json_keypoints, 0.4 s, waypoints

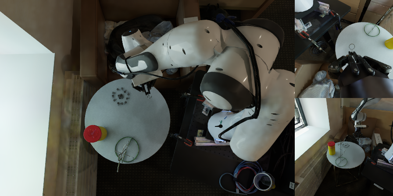R 422 -63 57, -36 47 -80, 79 61 1, 15. Camera 370 111 1011, 4 -15 -99, -96 -29 0
{"arm": {"points": [464.6, -120.4, 153.4, 408.0, -74.1, 56.7, 435.6, -52.8, 57.1]}}

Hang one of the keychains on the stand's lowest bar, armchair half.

{"arm": {"points": [456.5, -3.8, 148.0, 429.9, 85.1, 71.2, 449.6, 88.8, 71.2]}}
